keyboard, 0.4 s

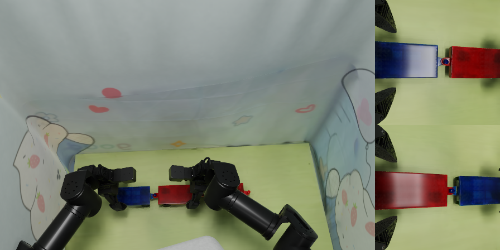R -32 1310 397, -37 93 -2, -4 0 100, 92. L -256 1306 393, 32 95 2, 5 1 -100, 92. Camera 1376, -2 88 47, 100 2 0

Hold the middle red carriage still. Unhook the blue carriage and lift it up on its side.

R> a8 r1 x1 L> a10 s1 x1
